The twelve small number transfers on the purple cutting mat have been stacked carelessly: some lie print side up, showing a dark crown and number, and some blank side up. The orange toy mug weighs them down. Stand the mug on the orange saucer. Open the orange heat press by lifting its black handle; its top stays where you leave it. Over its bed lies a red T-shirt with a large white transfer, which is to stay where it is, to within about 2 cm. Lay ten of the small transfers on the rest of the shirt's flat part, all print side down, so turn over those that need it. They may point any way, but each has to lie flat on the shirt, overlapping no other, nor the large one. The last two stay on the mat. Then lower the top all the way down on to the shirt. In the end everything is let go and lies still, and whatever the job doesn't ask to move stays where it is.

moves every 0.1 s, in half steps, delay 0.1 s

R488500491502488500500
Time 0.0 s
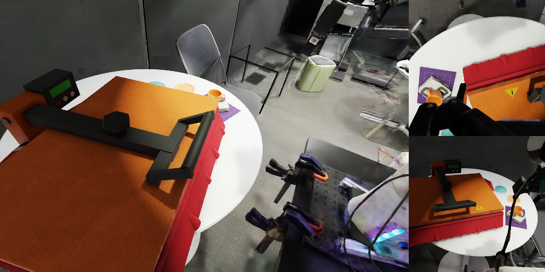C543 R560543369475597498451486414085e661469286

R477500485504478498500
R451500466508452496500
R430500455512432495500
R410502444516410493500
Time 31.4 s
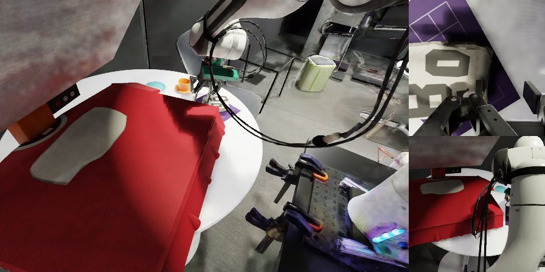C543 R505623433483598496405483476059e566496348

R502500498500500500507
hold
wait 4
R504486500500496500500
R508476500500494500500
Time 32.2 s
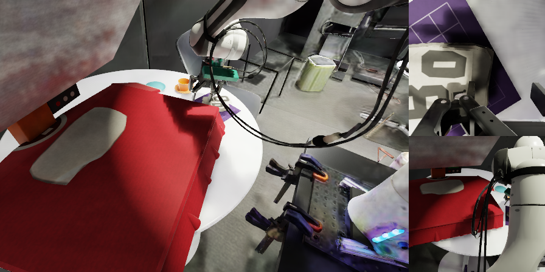C543 R505623433483598496405483476066e566496348

R522476505502472498500
R540478508504454496500
R565486513506426492506
R581492514506408490506
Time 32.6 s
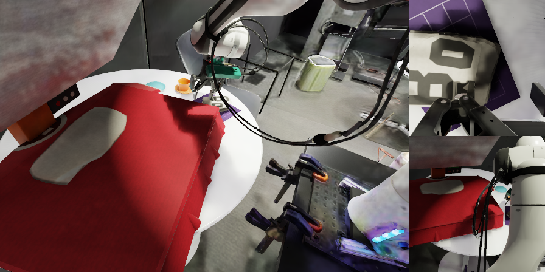C543 R509622435485599497411485457067e567495349

R589494514506394490509
R594494512506388490500
R594494512508386490507
R592494510508384492500
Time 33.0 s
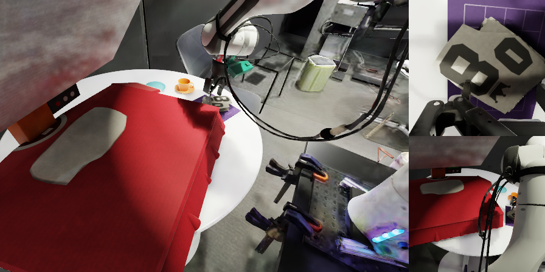C543 R524623439494600495454493412078e573493353

R588492510508386492506
R583492514510390492500
R567494513510406494505
R554494510510422496500
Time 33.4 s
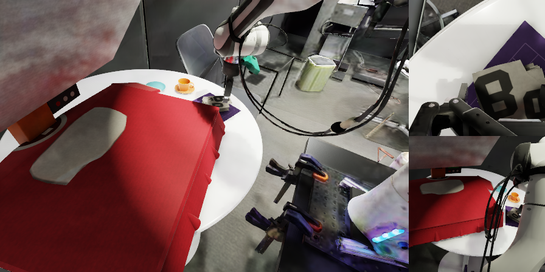C543 R536624442499600497505497400083e577490356

R532504505508450498500
R518514501506470498500
R508518500504486500500
R504518502502492500500
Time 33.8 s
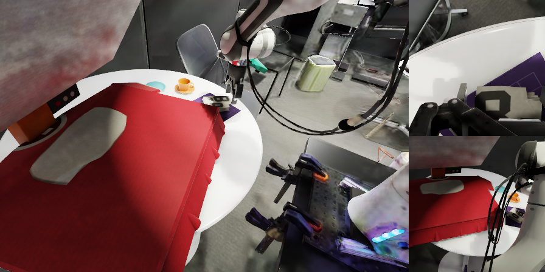C543 R539626442500600499521499402084e579490357

R504512506
R503508512
R503504514
R501504514
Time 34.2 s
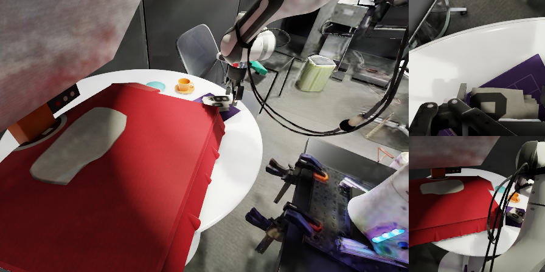C543 R539626441500600498523498403084e580490357

R501504512
R501504512
R501504512
R502504510
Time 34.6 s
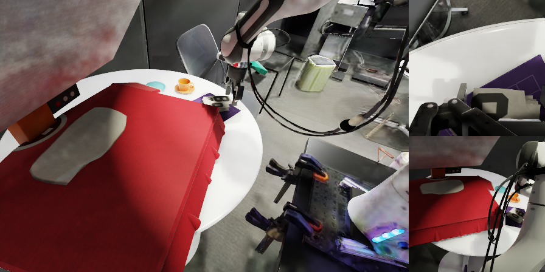C543 R539627442500600499523499403084e580490357

R500504506
R498502504
R496500504
R496500504
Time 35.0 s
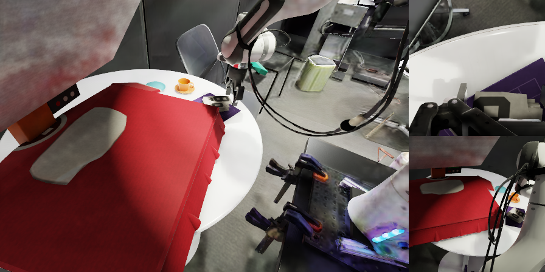C543 R539627442500600500523500403084e580490357

hold
hold
hold
hold
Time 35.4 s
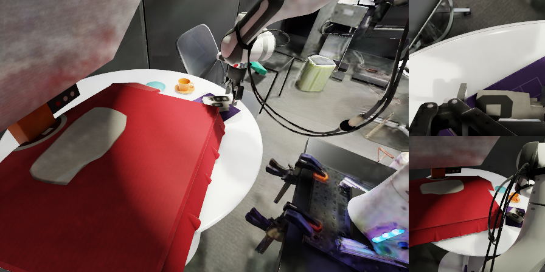C543 R539627443500600500524500403084e580490358

hold
hold
R502498498500502498469
R500498498500502498469
R500498498500500500471
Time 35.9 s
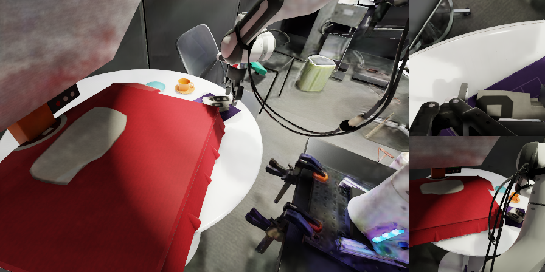C543 R539627443500600500523500403073e580490358

R500498498500500500481
R500498498500500500490
R500498498500500500490
R500498498500500500490
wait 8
R502496498
R502492498
R502484498
R500478496
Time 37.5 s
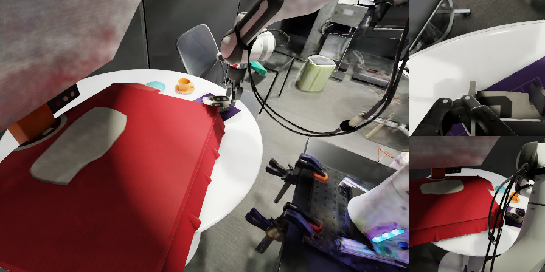C543 R539627443500600500523500403064e580490357

R500462496
R502448494
R504414492
R506384490
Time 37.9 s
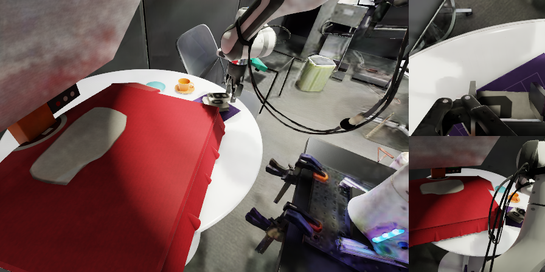C543 R538621444500600501523501403064e581487355

R505372480
R501370472
R491406438498496498490
R482444409498492498490
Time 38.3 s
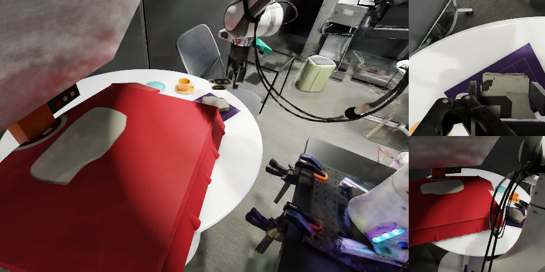C543 R536601441499600501523501403063e585479348

R470480371498488498490
R461502344498486498490
R457508342500486498490
R457508348502486500490
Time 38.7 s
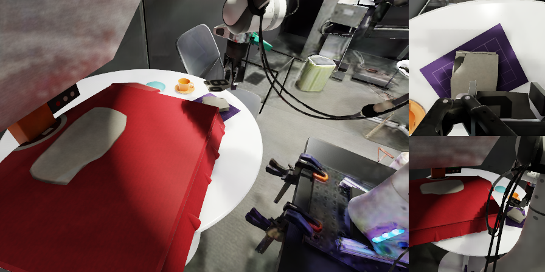C543 R528601420501600498530498405063e586473340

R469510380504490502490
R482514411504492502490
R496520450506496502490
R503524476506498502490
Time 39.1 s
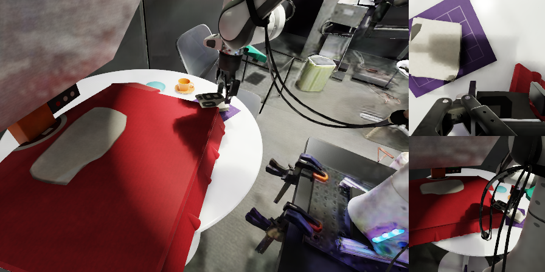C543 R524604407501600498533498406063e587470335

R504522492
R502518500
R498514504
R496512506
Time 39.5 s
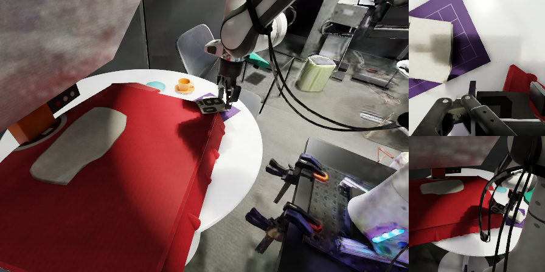C543 R525606405501600499533498406063e587470334

R494510506
R494510506
R494510506
R494510506
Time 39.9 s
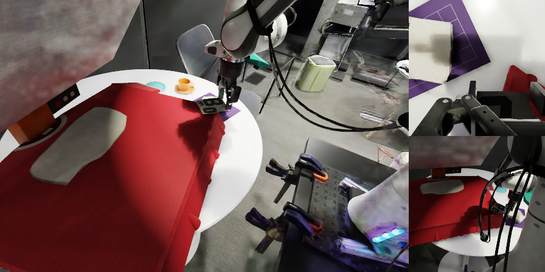C543 R525607405501600499533499406063e586470335

R496508506
R500506504
R502502504
R502500504
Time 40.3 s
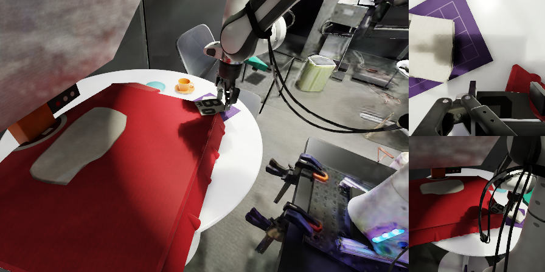C543 R525608406500600500534500406063e586470335

hold
hold
hold
hold
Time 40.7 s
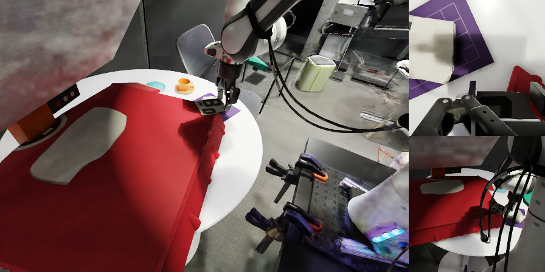C543 R525608406500600501534500406063e586470335

R500498500498500500515
R500496500498500500515
R500496500498500500515
R500494500498498500507
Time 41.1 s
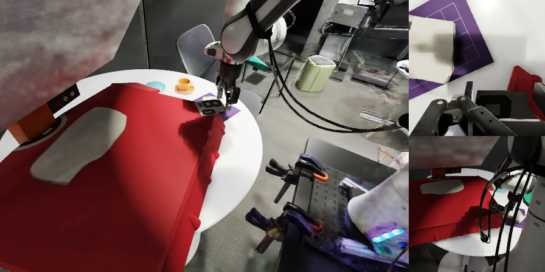C543 R525608406500600500533500406079e586470335

R518490505
R536488512
R547486514496502502500
R554482510494506504500
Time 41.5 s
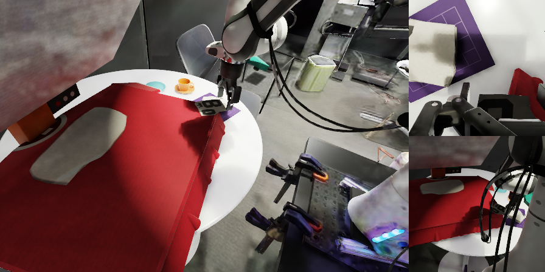C543 R528608409500600500531500405078e588470336

R540484500480522509494
R525484489465538516494
R511484482451554524489
R499484486445566528494
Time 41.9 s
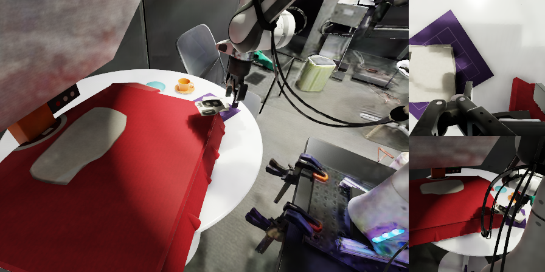C543 R533607409493599489514490401072e590470339

R488486489441572531488
R482492493439576531493
R476498493437578531488
R472500495435580531494
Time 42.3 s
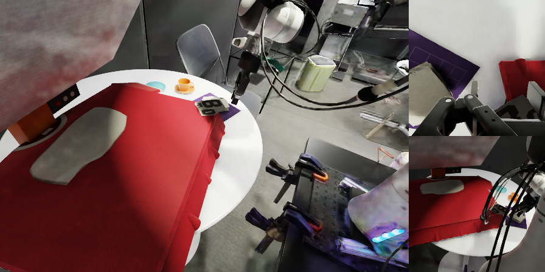C543 R534605407466588466475457413056e594471345

R468498495435580531489
R468496497436580533494
R468494497439580531489
R472494495439578531494
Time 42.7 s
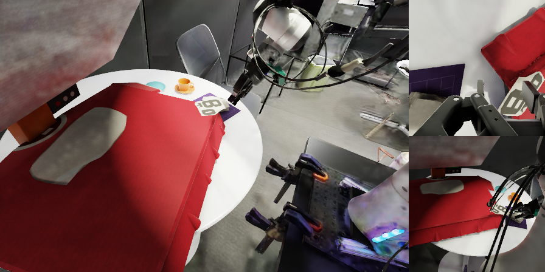C543 R531605407437568462454428448043e597474351

R476492493447566526492
R482492491457554522500
R480490491469538517500
R476488491477526513500
